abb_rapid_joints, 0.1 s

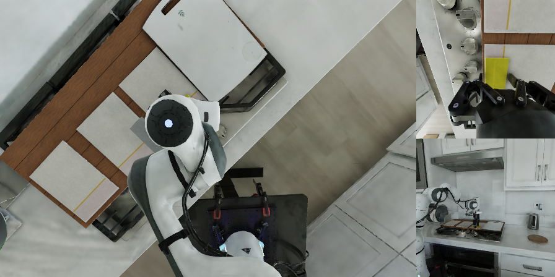R joints 6 16 14 -105 -6 121 71, 592 198 69, 0 0 -100, 76 66 0, 73. Camera 620 157 759, -16 -4 -99, -5 -100 4
MoveAbsJ [5.6,15.9,14.3,-105.4,-6.1,120.8,70.8], vmax, fine, tool0;
g_MoveTo 73.0;

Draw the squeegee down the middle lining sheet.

MoveAbsJ [5.6,16.2,14.3,-104.9,-6.1,120.5,70.8], vmax, fine, tool0;
g_MoveTo 51.8;
